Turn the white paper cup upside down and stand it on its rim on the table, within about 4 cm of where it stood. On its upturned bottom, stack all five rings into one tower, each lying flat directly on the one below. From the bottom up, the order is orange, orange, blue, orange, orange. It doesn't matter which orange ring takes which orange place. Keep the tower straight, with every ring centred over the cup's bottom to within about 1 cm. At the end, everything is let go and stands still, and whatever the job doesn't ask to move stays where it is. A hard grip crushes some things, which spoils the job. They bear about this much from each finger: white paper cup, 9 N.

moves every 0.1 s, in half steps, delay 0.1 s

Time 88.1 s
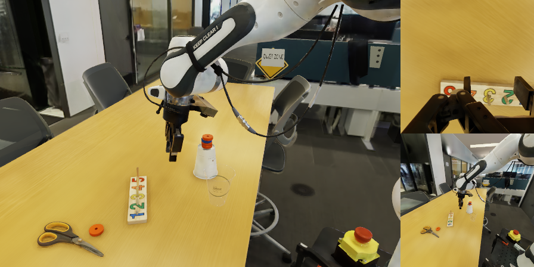C525 R476610431489599496529499404055e567491367

R443536433502500497500
R442534434502498497500
R440532438
R438532439502500497500
R436532442502500497500
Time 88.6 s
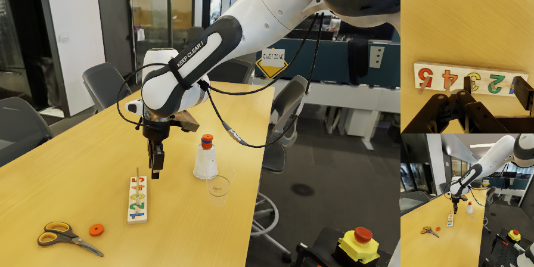C525 R465616417492600497531499405055e561494367

R435532444
R433534443502500497500
R435534444502500497500
R434534445502498497500
R435534444501498496500
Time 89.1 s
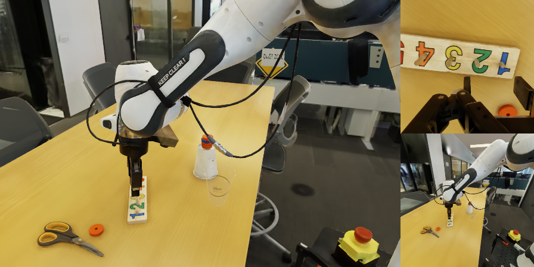C525 R453622405495600498532500405055e553498365

R435534444
R438532446502500494500
R457524464
R462520468501500493500
R467516474
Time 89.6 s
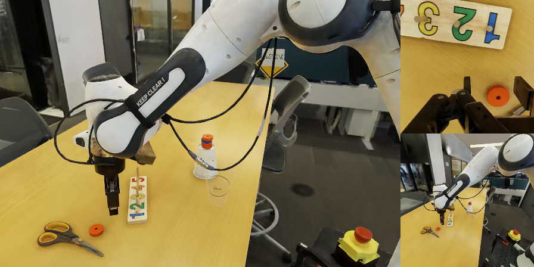C525 R442628394497600499534501406055e544504364

R469514475
R473514479
R478512480
R482510484501500496500
R485506486
